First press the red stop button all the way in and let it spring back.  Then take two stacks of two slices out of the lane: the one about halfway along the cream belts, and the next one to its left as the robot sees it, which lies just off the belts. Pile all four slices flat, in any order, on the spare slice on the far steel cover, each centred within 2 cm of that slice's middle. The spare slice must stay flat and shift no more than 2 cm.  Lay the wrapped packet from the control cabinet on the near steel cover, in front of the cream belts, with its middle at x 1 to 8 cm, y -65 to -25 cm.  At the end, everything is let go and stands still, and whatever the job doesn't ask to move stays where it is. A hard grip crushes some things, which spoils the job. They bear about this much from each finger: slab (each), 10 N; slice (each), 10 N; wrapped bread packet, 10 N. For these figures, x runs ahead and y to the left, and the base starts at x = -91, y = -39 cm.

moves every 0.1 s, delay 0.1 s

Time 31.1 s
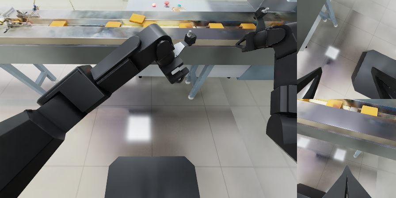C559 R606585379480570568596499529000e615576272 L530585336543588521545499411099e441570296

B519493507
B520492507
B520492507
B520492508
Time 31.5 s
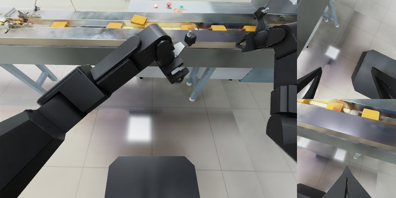C559 R601584377481570568596499528000e609575270 L525584335543588521544499410099e435569295

B519492508
B519492508
B519492507
B519492507
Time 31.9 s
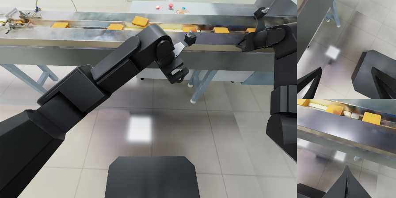C560 R598588373481570568596499527000e606579266 L521588331543588520544499410099e432573293

B519493507
B519493507
B519493507
B519492508
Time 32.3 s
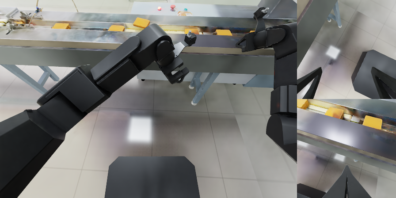C560 R598589375481570568596499527000e605580268 L521589333543588520543499410099e431574295

B520492508
B520492508
B520492507
B519492507
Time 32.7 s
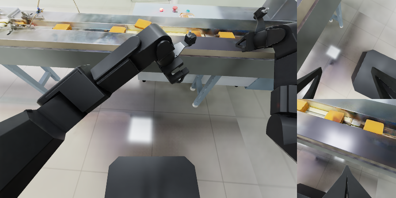C560 R602588373480570568596499529000e611579266 L526589330542588521545499411099e437573291

B519492507
B519492507
B519492507
B519492508
